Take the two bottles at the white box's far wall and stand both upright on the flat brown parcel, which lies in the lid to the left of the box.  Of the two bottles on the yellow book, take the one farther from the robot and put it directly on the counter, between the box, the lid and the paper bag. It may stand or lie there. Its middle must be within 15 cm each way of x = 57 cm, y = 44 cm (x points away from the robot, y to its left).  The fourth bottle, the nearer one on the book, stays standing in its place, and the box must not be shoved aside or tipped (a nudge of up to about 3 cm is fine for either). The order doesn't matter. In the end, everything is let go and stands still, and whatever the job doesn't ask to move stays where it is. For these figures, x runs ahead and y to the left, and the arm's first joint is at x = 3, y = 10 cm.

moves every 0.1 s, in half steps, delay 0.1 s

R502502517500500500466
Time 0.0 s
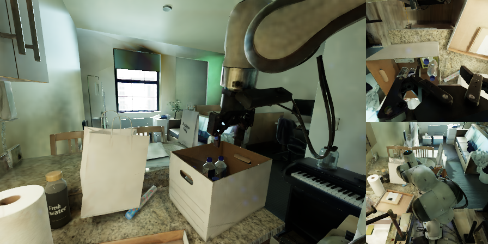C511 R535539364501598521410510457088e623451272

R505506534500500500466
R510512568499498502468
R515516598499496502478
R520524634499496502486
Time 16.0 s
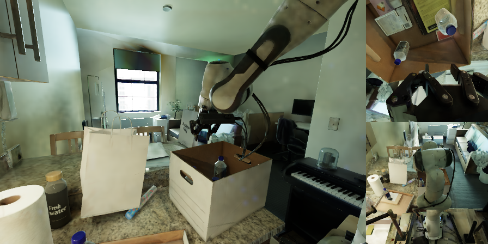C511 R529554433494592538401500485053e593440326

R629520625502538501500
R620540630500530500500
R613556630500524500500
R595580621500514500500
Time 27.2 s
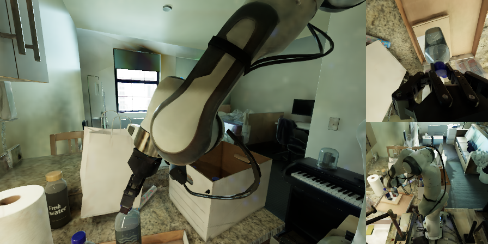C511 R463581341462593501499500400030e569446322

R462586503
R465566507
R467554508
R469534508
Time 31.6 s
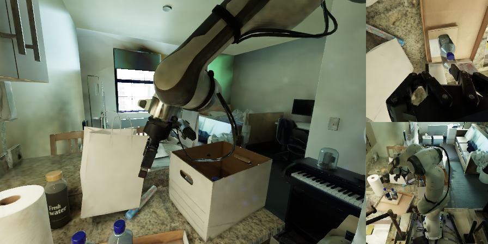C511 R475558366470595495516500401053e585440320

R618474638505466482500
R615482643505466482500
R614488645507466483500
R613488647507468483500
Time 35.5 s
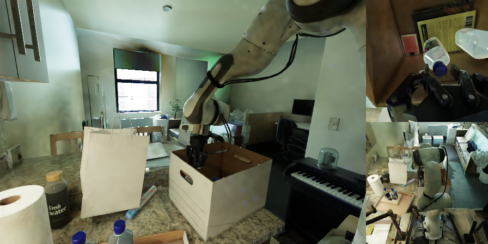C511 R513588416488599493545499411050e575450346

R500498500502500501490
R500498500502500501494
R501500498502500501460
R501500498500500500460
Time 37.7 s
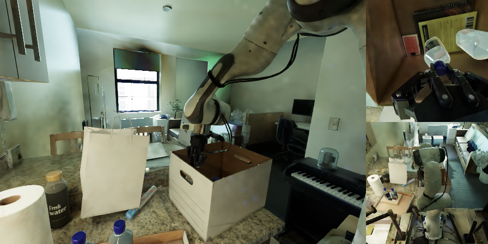C511 R515586418487599494545501411030e578449344

R540390523
R537360519
R528332512500500496490
R519314507500504496490
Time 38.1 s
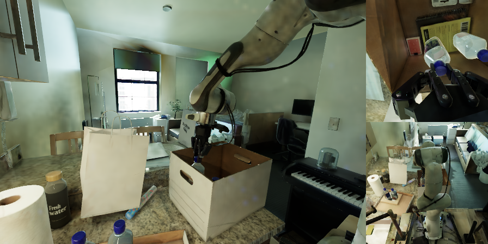C511 R519571420485599493545501411030e584445339

R512306506501514494490
R511306506499520493490
R502316501499526493490
R494328499500530491490
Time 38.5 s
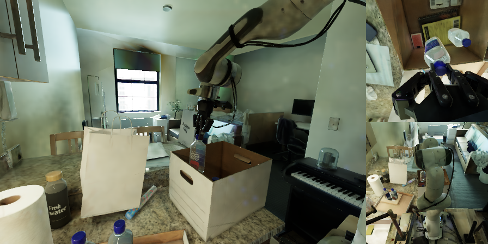C511 R518543420483598494539501408030e591440328

R477354493500532491490
R458374485498532490490
R432408474498532490490
R416432467498532490490
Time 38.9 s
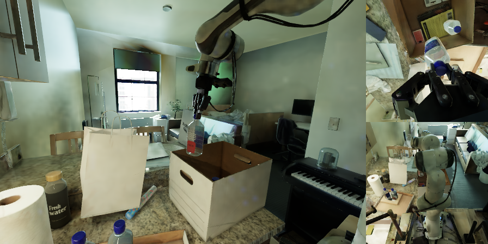C511 R511522415482598496523501403030e594439322

R399468461499534488490
R387492457499536488490
R381530461501538489490
R379560469502540492490
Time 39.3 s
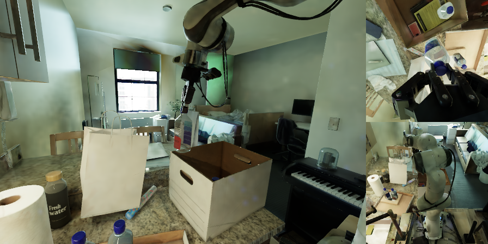C511 R495522405483599498507499400030e590440323

R385596479504542493490
R394622483503542495490
R410646487503542495490
R422658489503540495490
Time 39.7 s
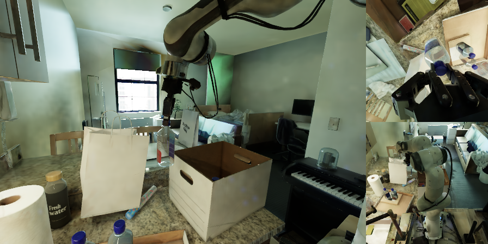C511 R481537399484599499490498400030e583442328

R429662490503536495490
R430662491505532496490
R434656493505526496490
R437650492506520497490
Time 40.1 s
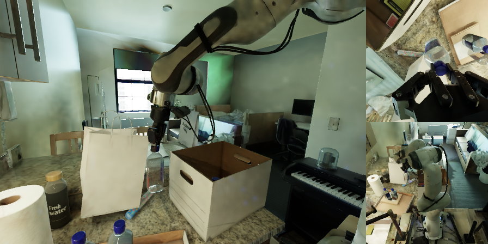C511 R472562395485599501475497403030e573447335

R445638497506514497490
R453630500505510498490
R462614507505506498490
R470604514505504498490
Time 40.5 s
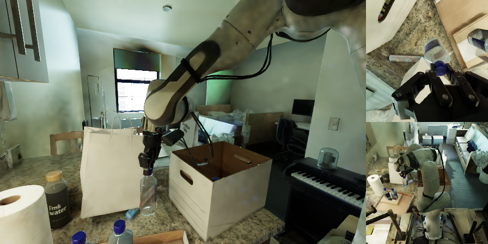C511 R467584391486599501470497405030e563455342

R475586518506504497490
R477574522506502497490
R477558522506502497490
R477546522506502497490
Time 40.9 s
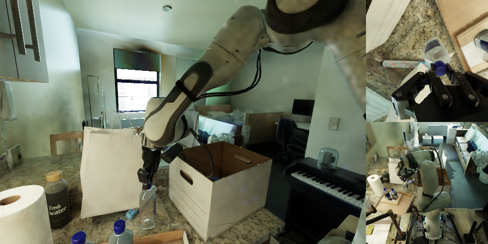C511 R467594391486599501470497405030e559460346

R478528520508502497490
R478516520508502497490
R479508518508502497490
R480504517505502498490
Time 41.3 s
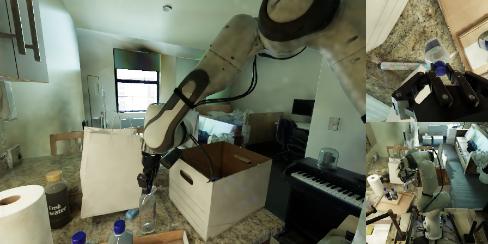C511 R466598392486599501470497405030e557462347

R482504518505502498490
R483504516506502497490
R486506513505502498490
R489506508
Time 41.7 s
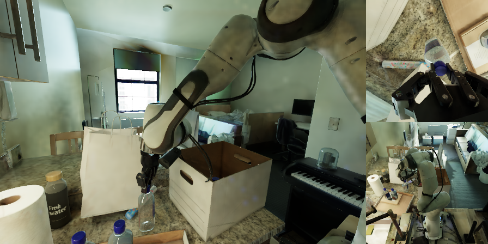C511 R464598393486599504469499405030e556463347

R495504504
hold
hold
R504500500
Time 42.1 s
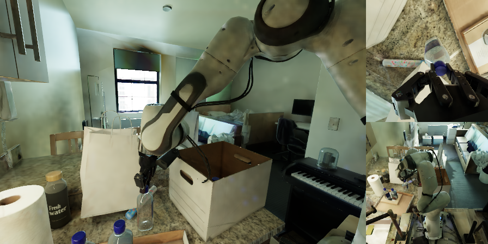C511 R463598394486599504469500405030e555464347

R504498497
R504498497
R504498497
R504498497
R504498497
R504498497
R504498497
R504498497
R504498497
R504498497
R504498497
R504498497
R504498497
R504498497499500497530
R504498497499500497530
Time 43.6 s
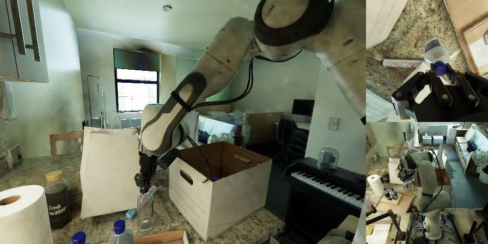C511 R464598394487599504469500405030e555464347

R502498496500500500530
R498498499500500500529
R498480499500500500520
R498464499500500500512
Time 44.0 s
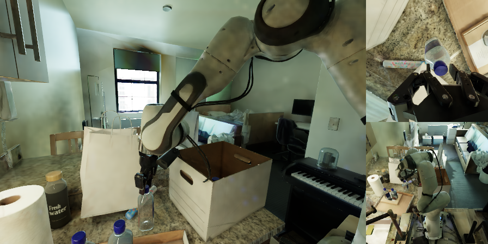C511 R464597394487599504469500405058e556463346

R503430499
R506402497
R522388491
R539386486
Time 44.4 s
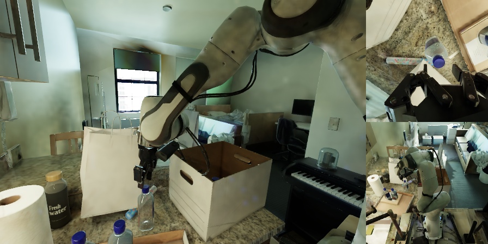C511 R464587394488599505469501405059e559458344

R550404481
R555424477
R548446477
R539462477
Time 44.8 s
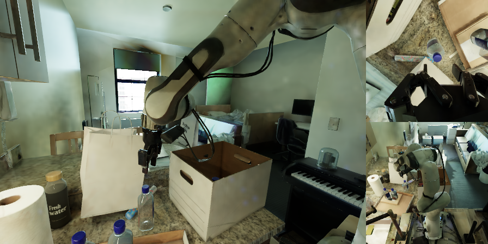C511 R470573393489599506468502405059e567451338

R523480482495498504500
R512490486495498504500
R503498490495498504500
R499500493495498504500
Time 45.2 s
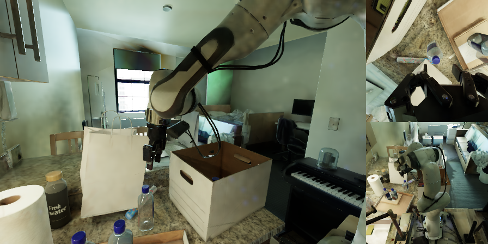C511 R474570391489599506468503405059e571448336

R497502494495498504500
R496500495495498504500
R496500498
hold
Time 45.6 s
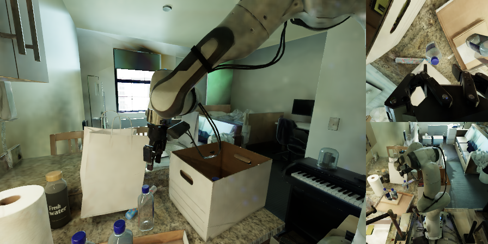C511 R474571391488599504469501405059e571448336

hold
hold
hold
hold
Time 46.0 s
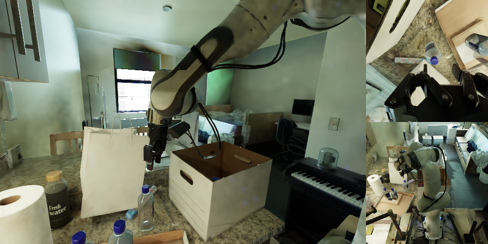C511 R473570391487599504469500405059e571448336

hold
hold
hold
hold
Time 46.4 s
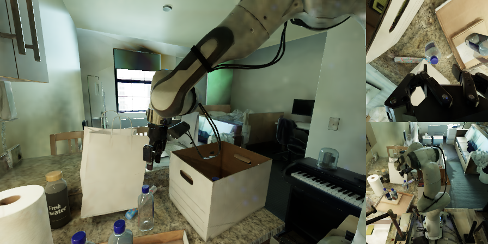C511 R473571391487599504469500405059e571448336

hold
hold
hold
hold
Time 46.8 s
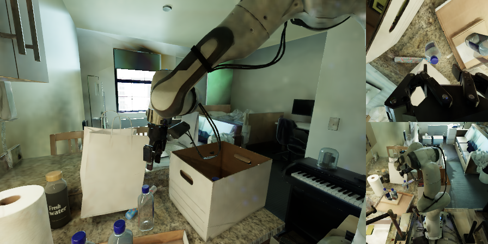C511 R473571391487599504469500405059e571448336

hold
hold
hold
hold
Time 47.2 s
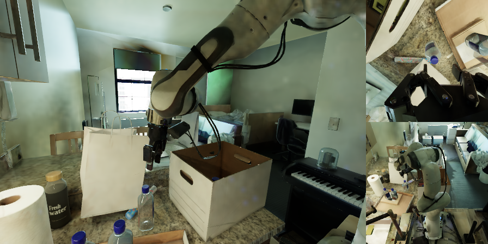C511 R473571391487599504469500405059e571448336

hold
hold
hold
hold
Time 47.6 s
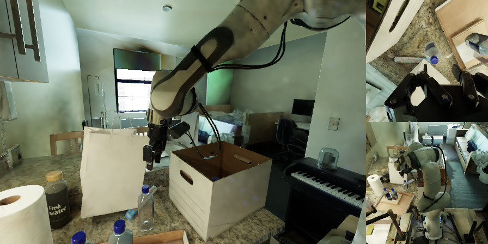C511 R473571391487599504469500405059e571448336

done
